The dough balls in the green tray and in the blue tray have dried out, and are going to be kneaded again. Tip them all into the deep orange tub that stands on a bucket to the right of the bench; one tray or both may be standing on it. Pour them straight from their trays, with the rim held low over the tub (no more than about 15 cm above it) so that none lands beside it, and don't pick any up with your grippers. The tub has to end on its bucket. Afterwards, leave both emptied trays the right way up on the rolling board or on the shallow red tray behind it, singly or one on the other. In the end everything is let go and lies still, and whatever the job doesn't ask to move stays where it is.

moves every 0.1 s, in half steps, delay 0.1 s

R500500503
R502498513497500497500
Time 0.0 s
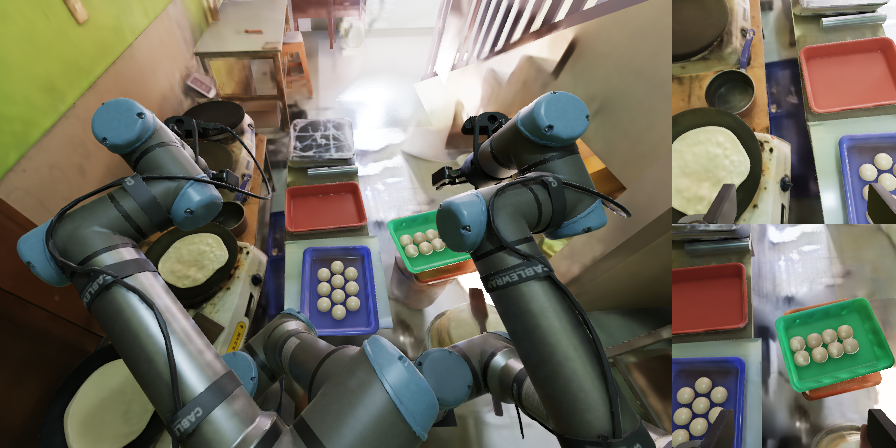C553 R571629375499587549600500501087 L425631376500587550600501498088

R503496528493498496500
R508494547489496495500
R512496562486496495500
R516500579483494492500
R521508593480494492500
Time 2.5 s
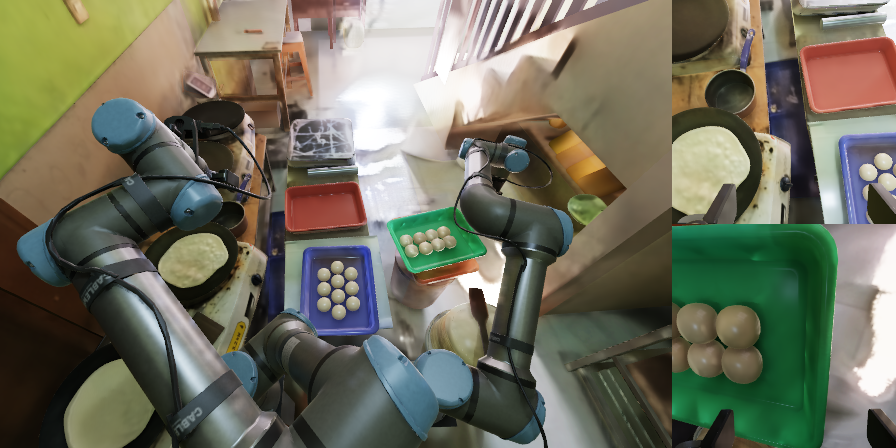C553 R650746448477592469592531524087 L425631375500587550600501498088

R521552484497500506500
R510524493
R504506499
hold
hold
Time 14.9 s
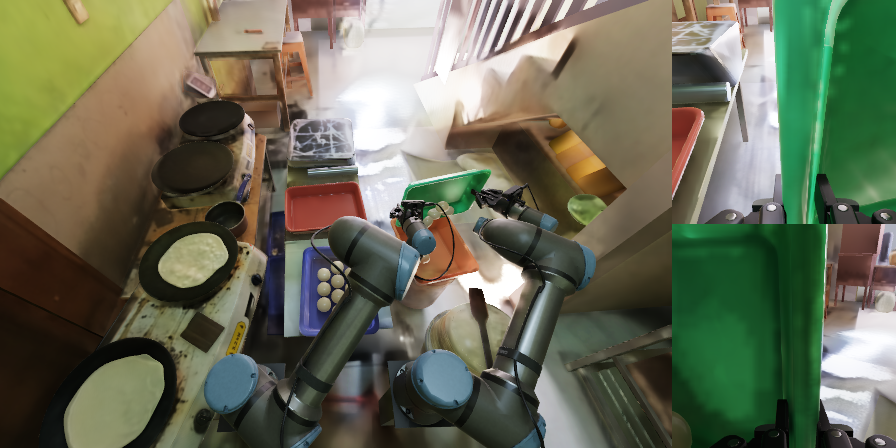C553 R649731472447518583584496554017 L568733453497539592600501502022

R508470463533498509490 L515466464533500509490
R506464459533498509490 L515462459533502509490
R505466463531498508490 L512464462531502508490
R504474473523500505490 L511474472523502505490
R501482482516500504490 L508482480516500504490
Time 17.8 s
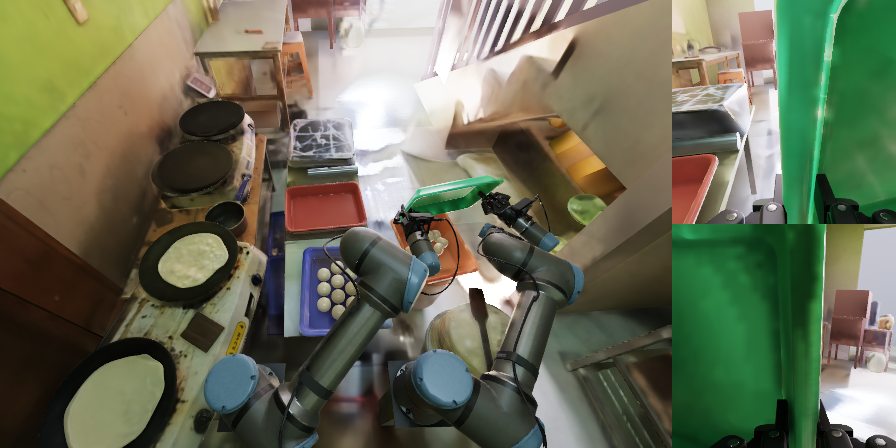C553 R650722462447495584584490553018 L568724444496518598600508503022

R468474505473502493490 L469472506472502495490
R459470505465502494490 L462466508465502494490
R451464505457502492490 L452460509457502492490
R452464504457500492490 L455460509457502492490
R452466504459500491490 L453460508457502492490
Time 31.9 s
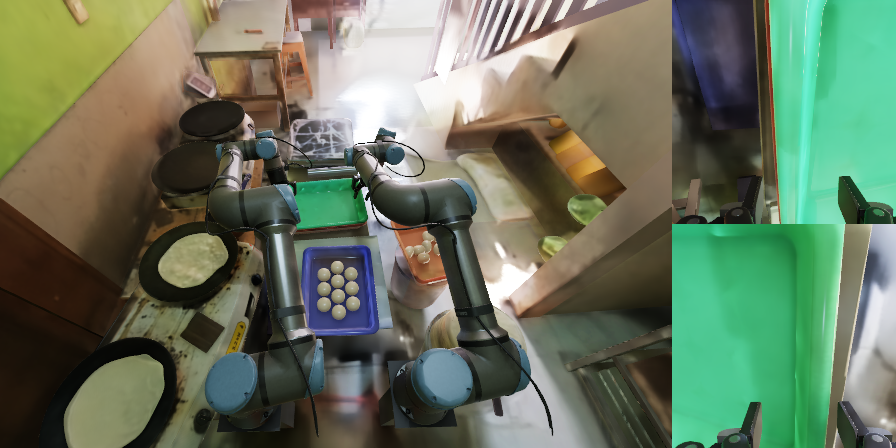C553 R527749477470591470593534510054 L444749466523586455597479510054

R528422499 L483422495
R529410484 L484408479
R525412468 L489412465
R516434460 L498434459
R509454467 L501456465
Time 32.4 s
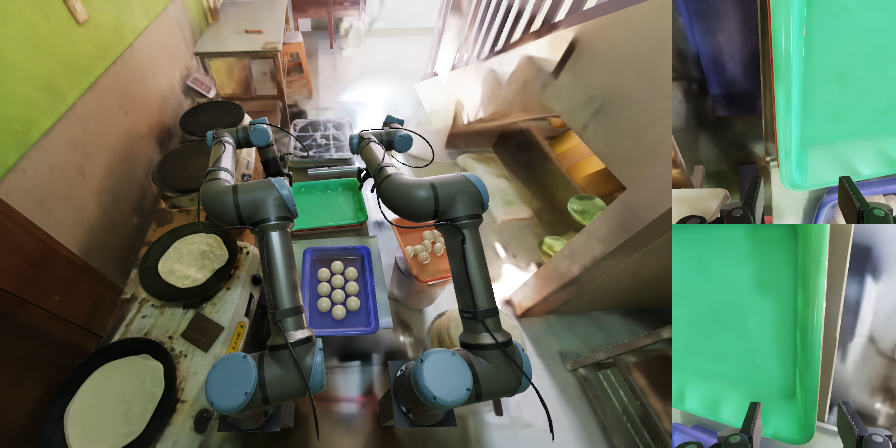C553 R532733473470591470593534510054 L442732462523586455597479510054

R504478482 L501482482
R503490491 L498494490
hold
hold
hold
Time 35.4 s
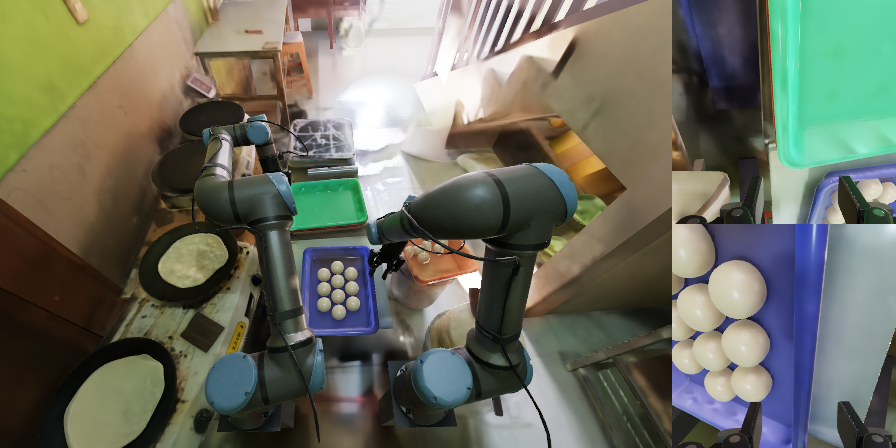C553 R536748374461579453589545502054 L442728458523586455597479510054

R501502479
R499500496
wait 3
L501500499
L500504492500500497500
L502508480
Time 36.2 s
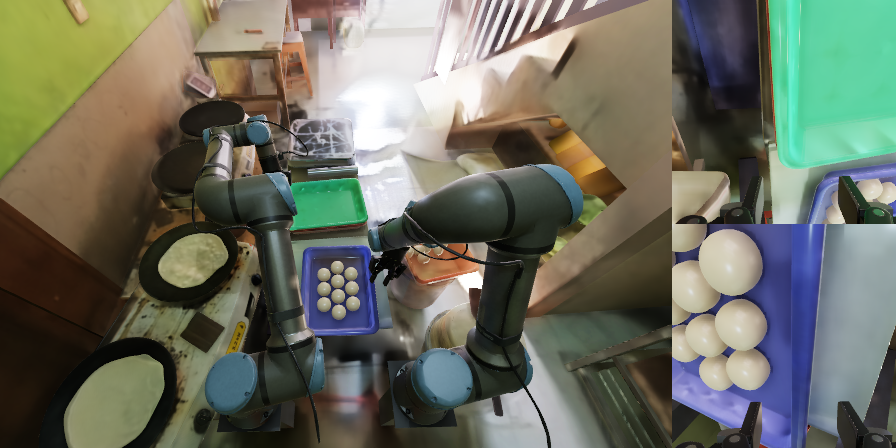C553 R536748370461579453589545502054 L442728458523586455597479510054

L504508467500500494500
L505510455501502493500
L506516442501502493500
L509518428503504491500
L514522413501504490500
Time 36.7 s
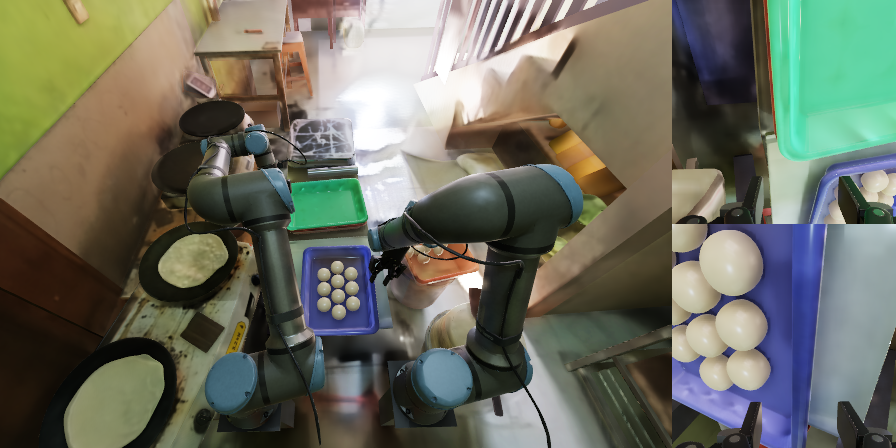C553 R536748370461579453589545502054 L443733448527585454596475509054

L518524401501504490500
L522526388501502490500
L526526378501502490500
L530526368503504489500
L534524361503504489500
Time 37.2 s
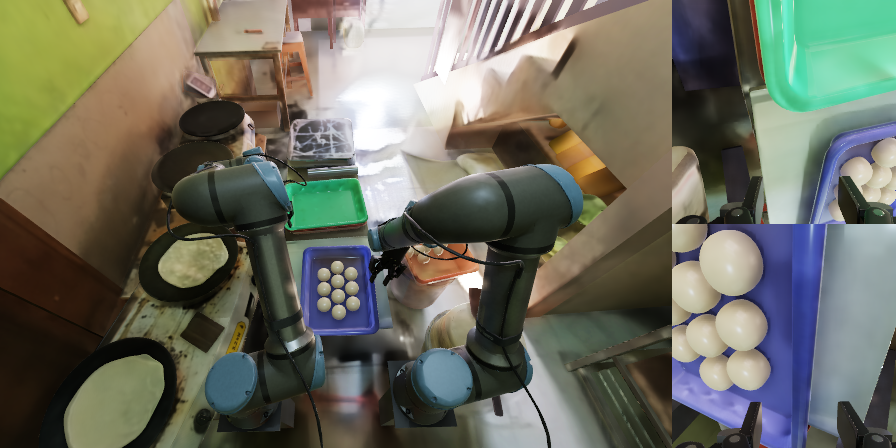C553 R536748370461579453589545502054 L447740423532582453594467506054

L536522356503504489500
L538522356501502490500
L540520361501502490500
L540516366503502491500
L537514378503502491500
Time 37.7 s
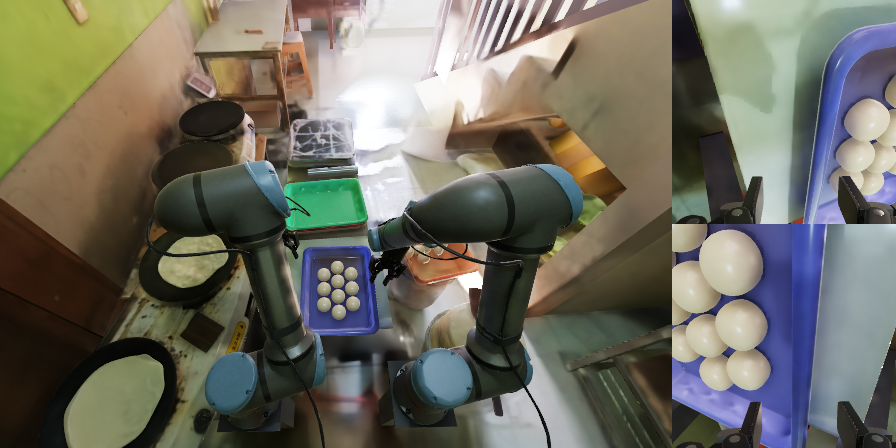C553 R536748370461579453589545502054 L456746390538580453591459504054

L535510392504502493500
L530508412501502493500
L523504433
L515502462
L507498484
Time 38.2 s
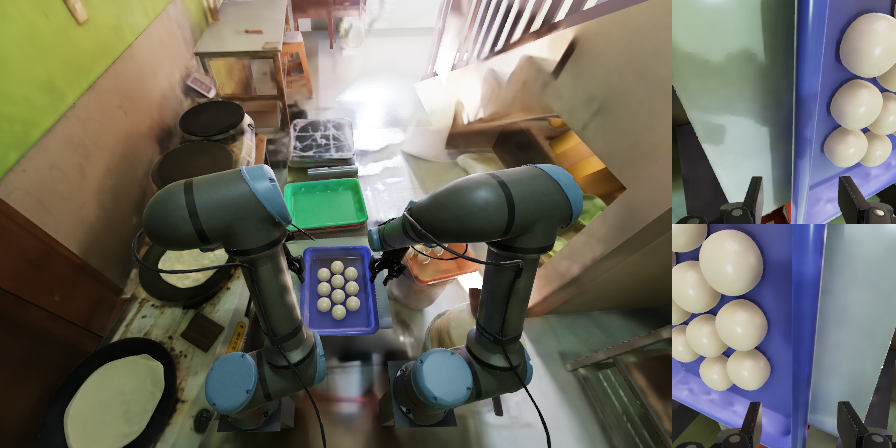C553 R536748370461579453589545502054 L462748369541578453589455502054

hold
hold
hold
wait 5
R496510499499500501482 L506510500501500499482
R492520500499500501482 L513522501501500499482
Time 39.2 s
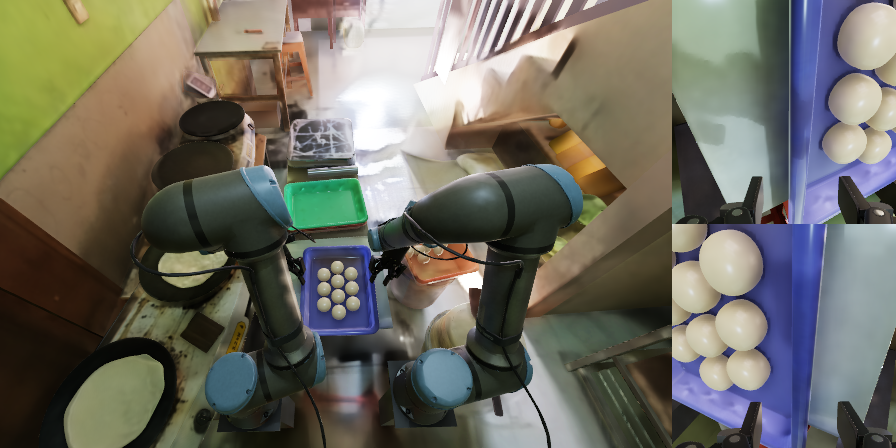C553 R536748370461579453589545502053 L463748368541578453589455502054

R489528500500498500483 L517530500500500500482
R490520502 L513524498
R492522500 L513524498
R490524499 L513526498
R486530497 L516530498
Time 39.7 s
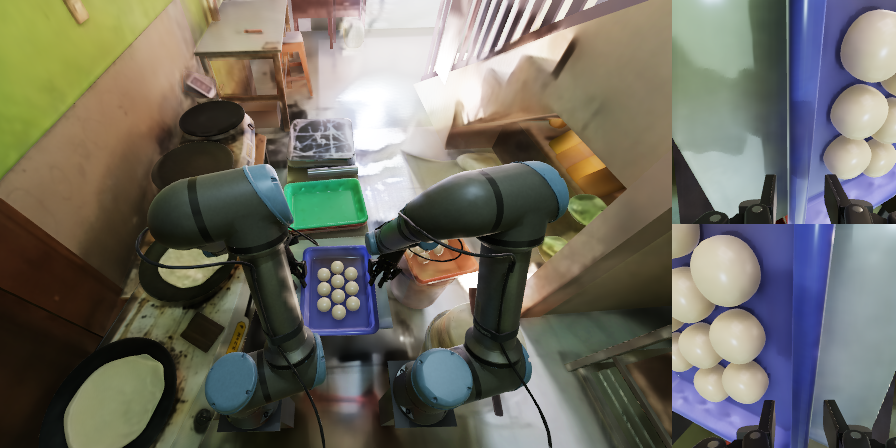C553 R534753370461579453589545503035 L466753368541579454589455502036

R484530499 L516530498
R484530499 L516532498
R486528497 L516532498
R487524499500500500492 L513528498500500500492
R490522499500500500492 L513524498500500500492
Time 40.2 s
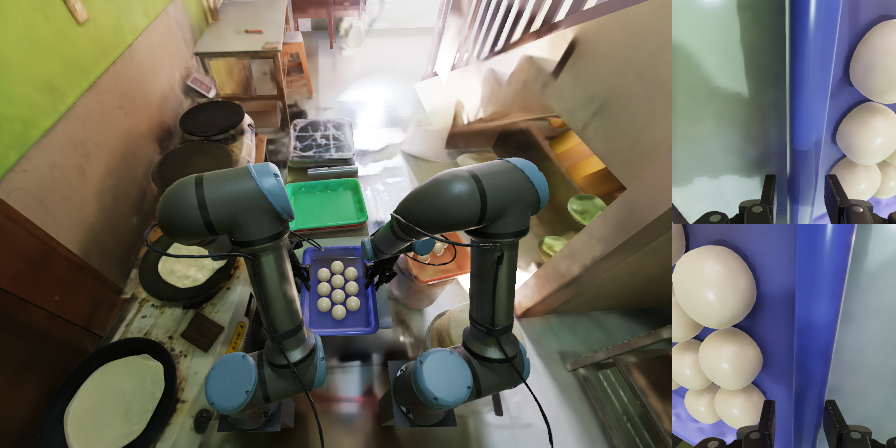C553 R530759370461579453589545503035 L469759368541579454589455502036

R494514500500500500464 L507514498500500500464
R497506500500500500472 L504508499499500499472
R500500500500500500473 L500502500499500499473
R497498500499502501483 L503502500500500497483
R499498501499502501483 L501502499499500499483
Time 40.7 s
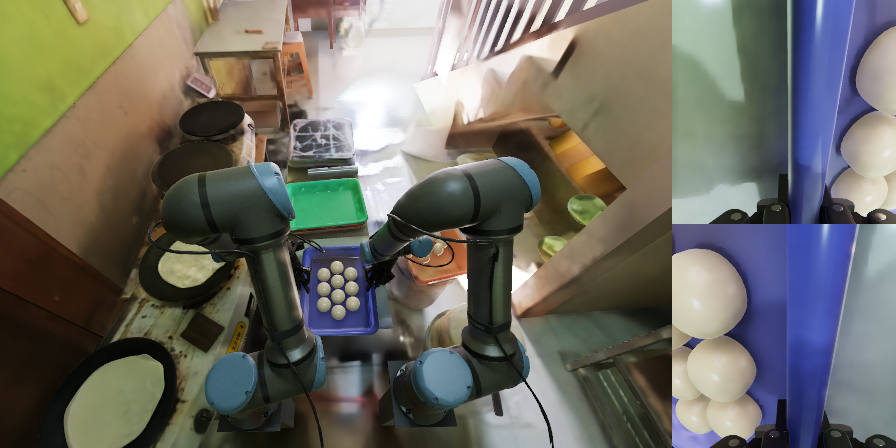C553 R530762369462579452589545503017 L470762368541579454589455502018

R499498501499502501483 L501502499500500500483
hold
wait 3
R499496501 L501498499
R499492501 L501494499
R503480506 L507484504
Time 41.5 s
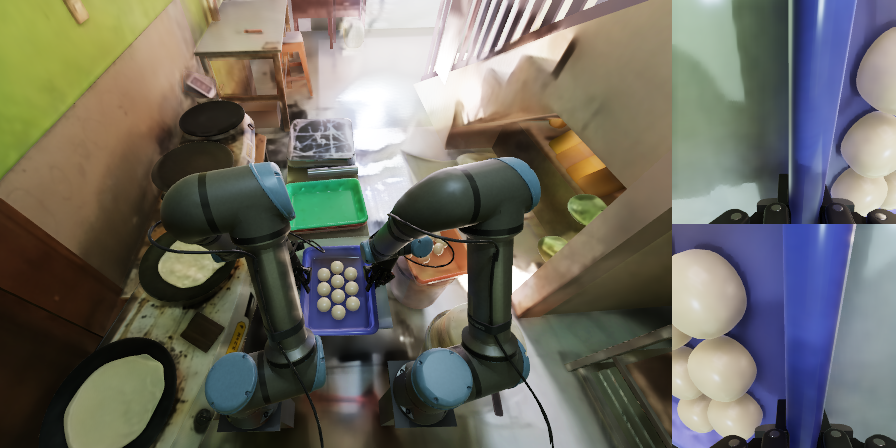C553 R530762369461579452589545502017 L470761368541579454589455502018

R509472511 L513474510
R523456525 L529460522
R536448535 L539450532
R550438546 L553440543
R555434550 L559436548
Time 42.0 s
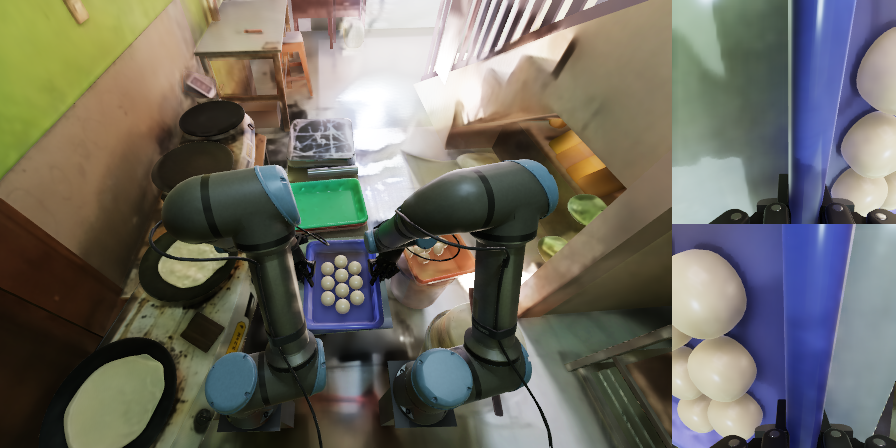C553 R535754373461578452589545501017 L475754372541579453589455502018

R559432554 L565434551
R559432554 L565434551
R555440550 L557442547
R549444544 L553448543
R535460530 L539464529
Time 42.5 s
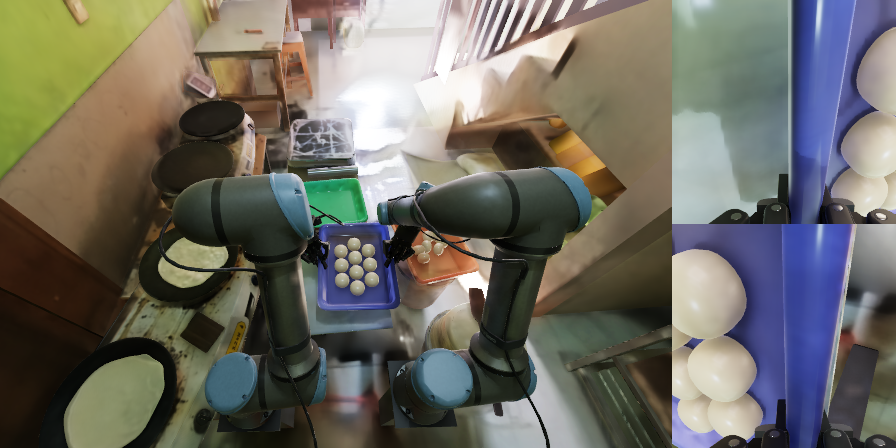C553 R548740384461578452589545501017 L488740383541579453589455502018

R523470522 L527474521
R507486510 L511488508
R502492507 L506494506
hold
hold
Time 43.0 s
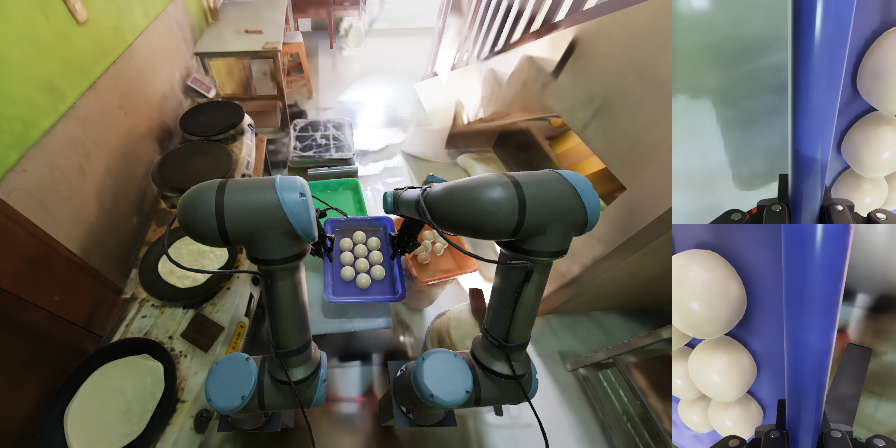C553 R552736388461578452589545501017 L492736386541579453589455502018

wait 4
R506490508 L509492506
R513484512 L514486511
R530468526503498500490 L532470525
R543458536 L542460535501498499490
R559444551 L559444548
R565438554504500501490 L563440553
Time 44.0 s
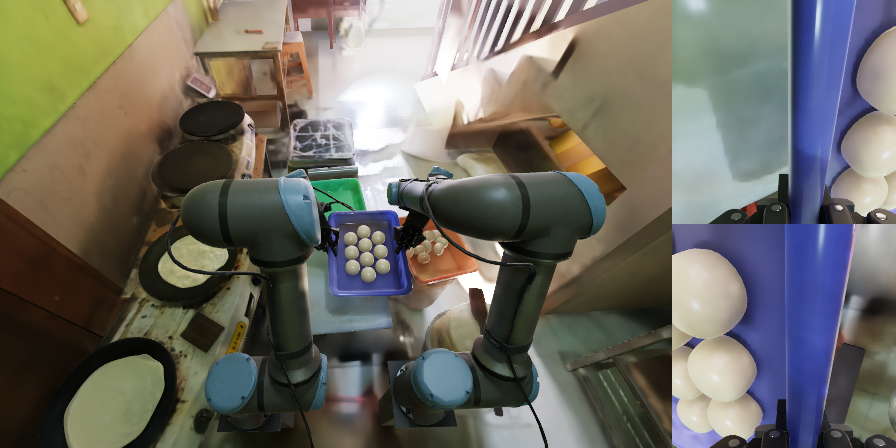C553 R557730393462579452589545503017 L497730391541579454589455502018

R552454544 L552452544503500500490
R536472529 L534474528
R523484519 L523486517
R523482519 L524486518
R523482519 L524486518
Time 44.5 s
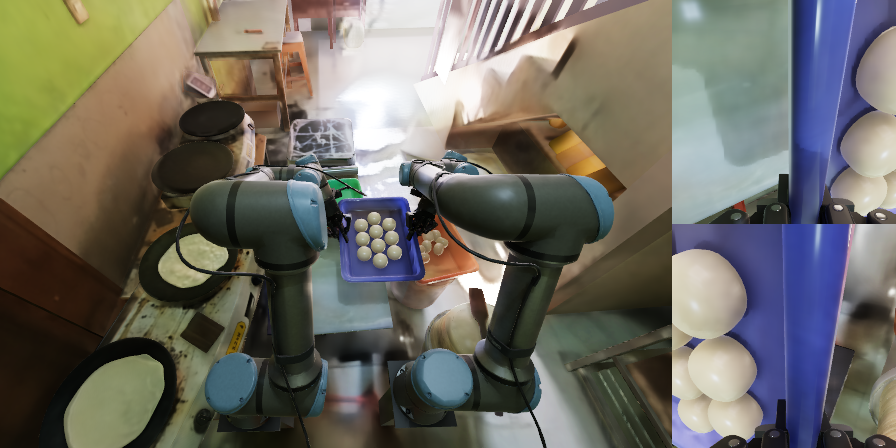C553 R567722401461579453589546503017 L507721398541579455589454502018

R523484519 L524486518
R519486515 L519488515
R519492515503498500490 L519494515501498501490
R522498518 L521500515
R526500522 L526502519
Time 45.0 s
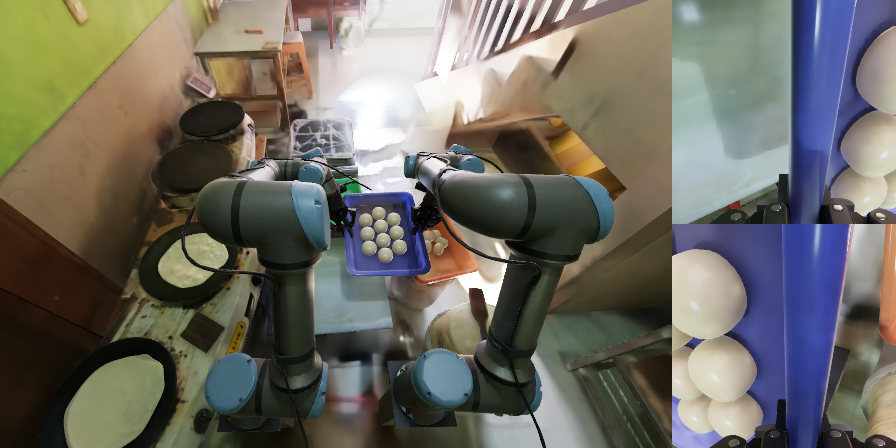C553 R571719405461580454589545504017 L511719402541580456589455502018

R526500522501500501490 L527502521503500500490
R526500522 L527502521
R526500522504498501490 L527502521503498500490
R522500518 L522502518
R522504518 L521506515503498500490
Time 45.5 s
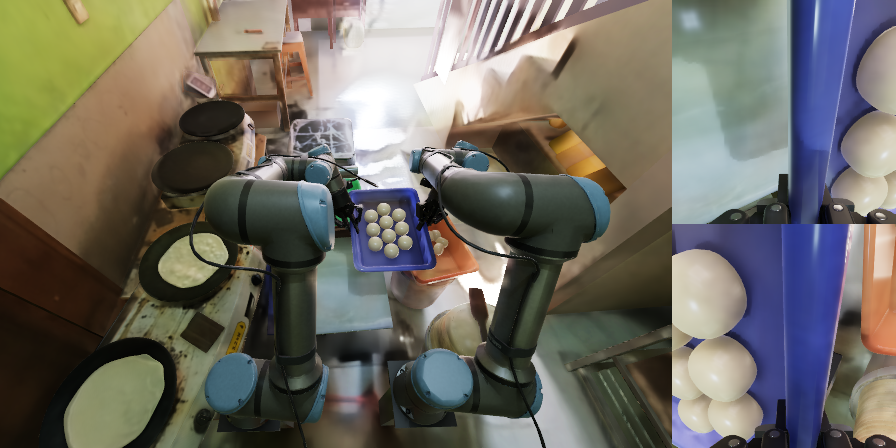C553 R577719410462580455589546506017 L517719406541581458589455502018

R522508518 L522510518
R524512521503500500490 L526514519
R524512521 L524514521503498500490
R523512522504498501490 L526514519
R523510522 L526514519504498499490
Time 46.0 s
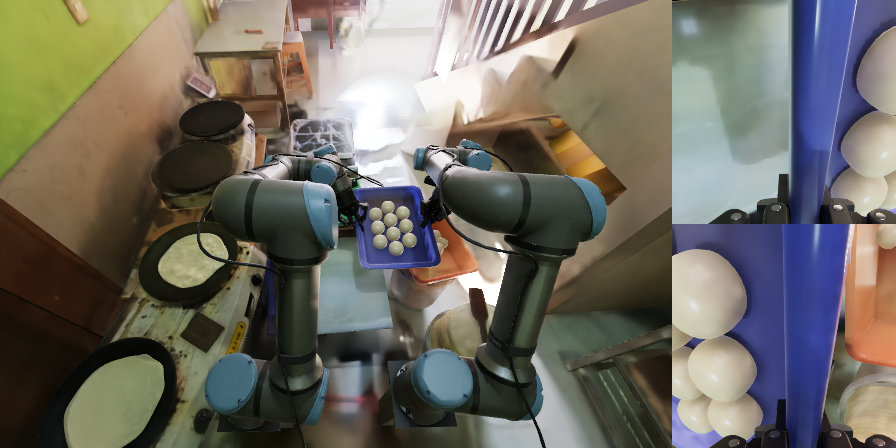C553 R582721414462581456589546507017 L522720410542582460589455502018

R524510521504498501490 L524514518
R523510519 L523512517503500500490
R523512519506498500490 L523512517503498500490
R524512521 L524514518
R524512521 L526516519503498500490
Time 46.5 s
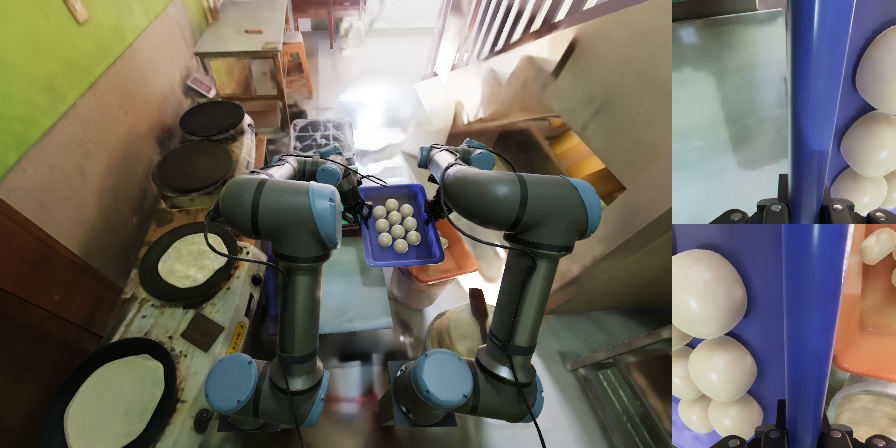C553 R587724418462582458588546510017 L527723414542582462589455502018

R524512521503498500490 L524516521
R524512521 L524516518504498501490
R523512522 L524514518
R523512522503500500490 L524514518
R523512519504498501490 L524516518503500500490
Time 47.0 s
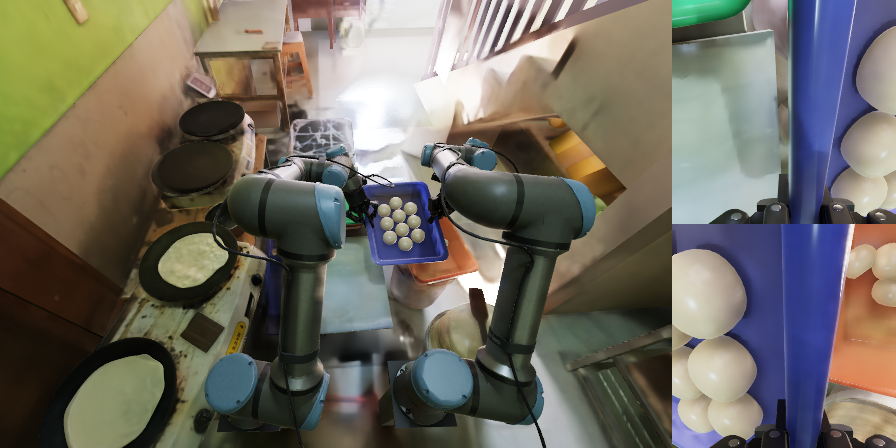C553 R592726423463583459588546512017 L532726418542584465590456502018

R516508512 L517512511
R516508515 L517510511
R517510517 L517512514501498501490
R523512522503500500490 L524514518
R524512521504500501490 L524516518503498500490
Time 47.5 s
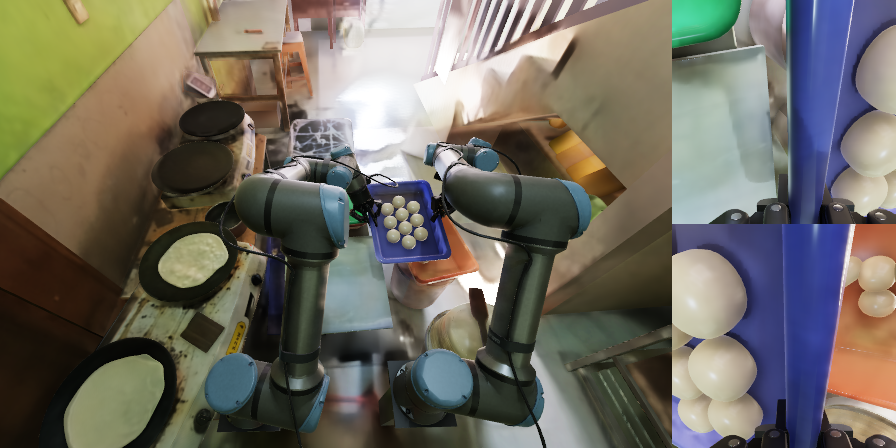C553 R596729427463584460588546513017 L536728421542584467590456502018

R524512521504498501490 L524516518
R524512521 L526516519504498499490
R524512521503498500490 L524516518
R523512519 L524514518504498501490
R516508512 L516510512
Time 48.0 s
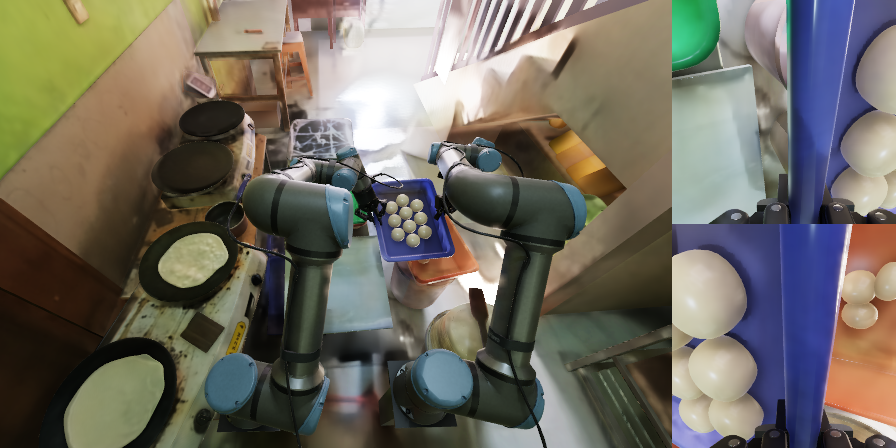C553 R601732432463584462587546516017 L541731425543585469590456502018

R516508512503498500490 L516510512
R517508514504498501490 L517512514503500500490
R524512521506498500490 L524516518504498501490
R523512522506498500490 L524516518506498500490
R523512522 L524516518
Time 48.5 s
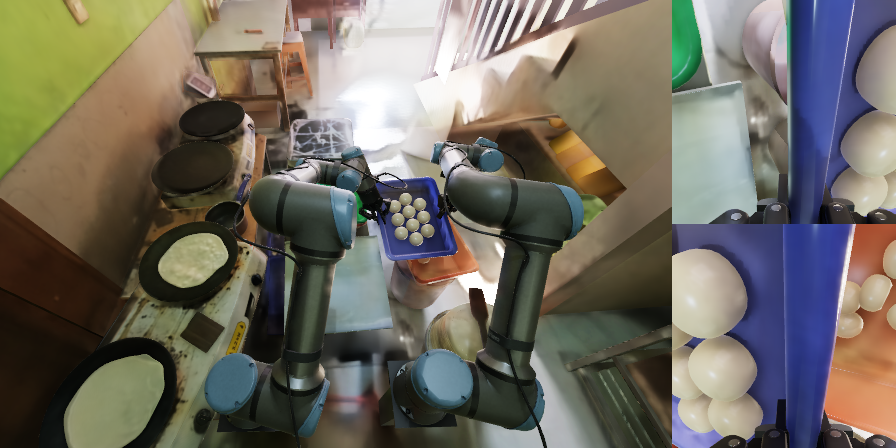C553 R605734435463585463587546518017 L546733428542586472590456502018

R523512522504498501490 L524516518506498500490
R524512521504498501490 L526516517
R524514521 L526516517504498501490
R514508514 L514512511
R516508515504498501490 L516512512503498500490
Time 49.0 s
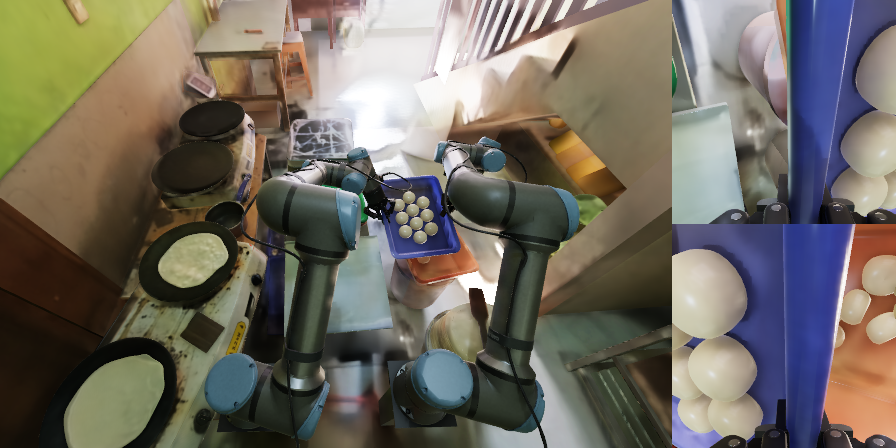C553 R610737440463586465587545521017 L551736432542587475590457502018

R517508517506498500490 L519512512506498500490
R523512522507498501490 L524516518506496500490
R523512522506498500490 L523514517506498500490
R523512522507498501490 L523516517504498501490
R523512522507496501490 L526516517507498501490
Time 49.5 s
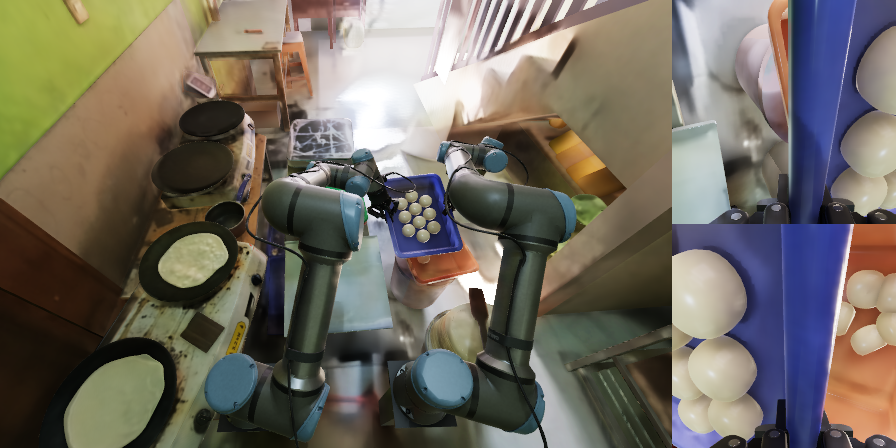C553 R614739444463587468586545524017 L555738435543588479590457502018

R523512522507498501490 L526516517506496503490
R523512522504496501490 L523516517506496500490
R514508514 L514512511
R514508514503498500490 L516512512503500500490
R519508515506498500490 L519512512504498501490
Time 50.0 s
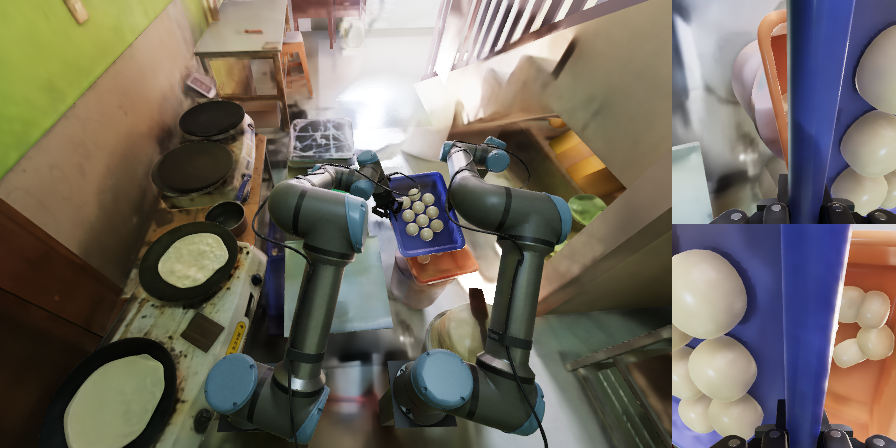C553 R619741449463588471585545528017 L559741438543589484590457502018

R523510522507498501490 L524516518507498501490
R522512524507498501490 L524516515507496501490
R523512522507498501490 L523516517507498501490
R523512522507496501490 L524516515507496501490
R523510522507496501490 L524516518507498501490
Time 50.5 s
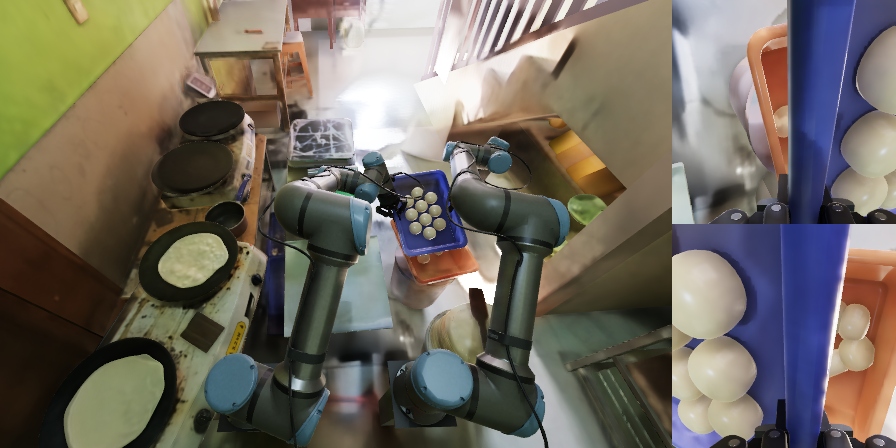C553 R623744453463589474584543531017 L564743442542590489591458502018

R522510521 L523516517
R520508522507498501490 L522514518507498501490
R517508525509498503490 L520512519510498501490
R519508527511498503490 L522512521511496503490
R519508527510498501490 L520512522510498501490
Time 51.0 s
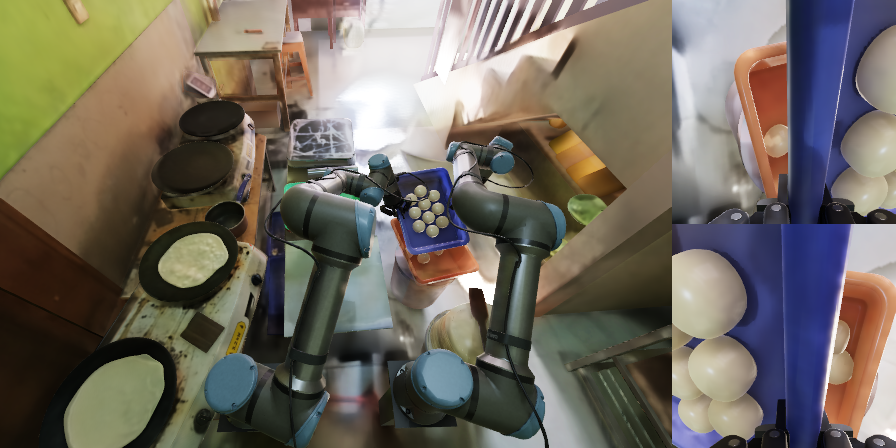C553 R628746459463590479583543536017 L569745446541591495591459501018

R520506528510496501490 L522512521510496501490
R515504520507498501490 L516508515507498501490
R509498522511498503490 L510502518511498503490
R505492524516500504490 L505496524514500503490
R503486531521498504490 L503492531520500502490
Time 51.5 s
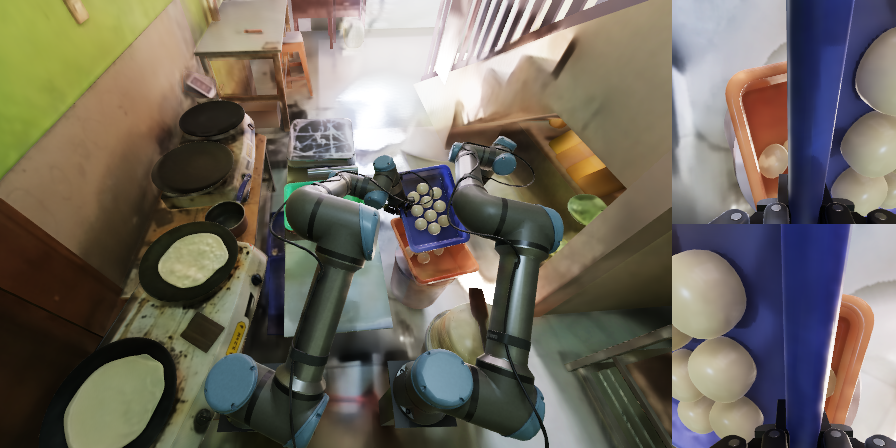C553 R631747464462591485582541540017 L572747450540592503592460500018

R499476535524500507490 L501484534523500505490
R495470540527500507490 L495478540527500507490
R491466541530500507490 L491472541531500508490
R491464541530500507490 L491470541531500508490
R492468537528500505490 L492472537528500508490
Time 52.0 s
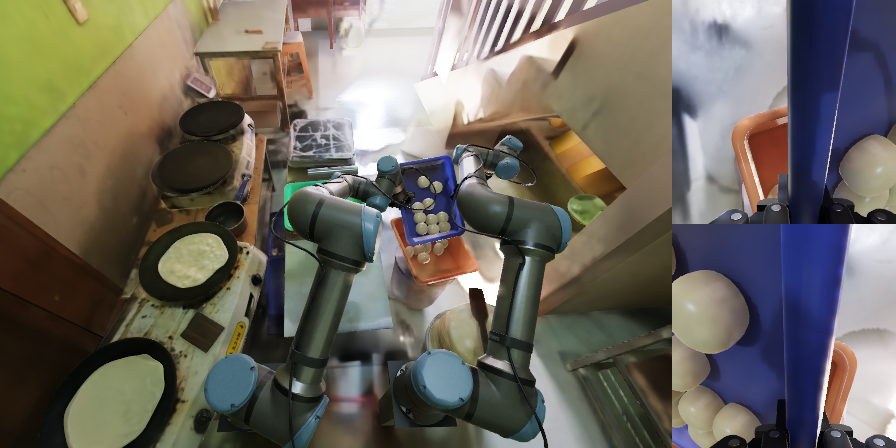C553 R630743472458591503580536548017 L571743458536591521593465493018

R494470535527500507490 L494474535526500505490
R495478523518500504490 L495482523517500503490
R497482517513500504490 L499486516513500501490
R499488507 L500492506
R500492503 L501494504
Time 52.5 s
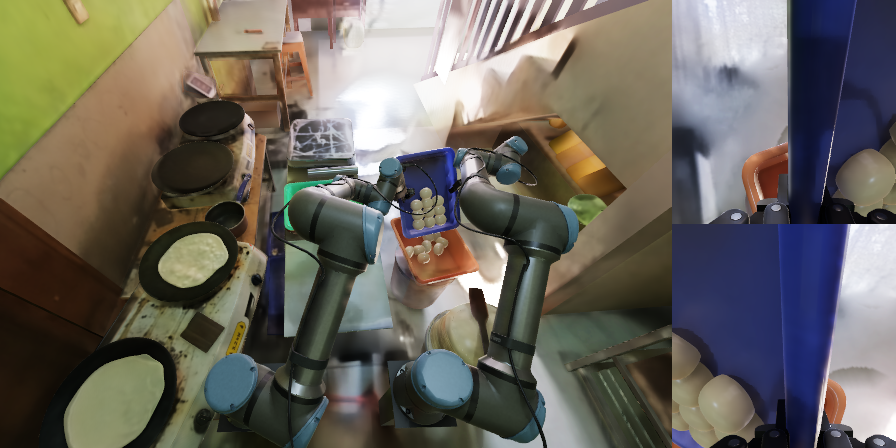C553 R628738478455588517579531553017 L570738464533588535594469488018

R500494500
R501494501
R501494501
R501494501
R501494501
R501496501
R499494504504500501490 L499496504504502501490
R497492509507500501490 L499494507507502501490
R495488517518500504490 L495490517517500505490
